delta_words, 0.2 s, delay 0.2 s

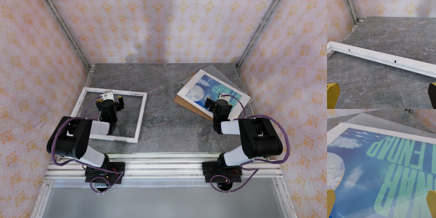R 334 775 485, 27 43 86, 95 5 -32, 93. L -319 753 492, -30 33 90, 96 9 28, 93. Camera 852, 0 87 49, 100 0 0

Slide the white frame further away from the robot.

R right 28 down 25 near 63 tipnear 20 ccw 2 tipleft 10 L left 16 down 30 near 65 tipnear 18 ccw 5 tipright 10 close 18
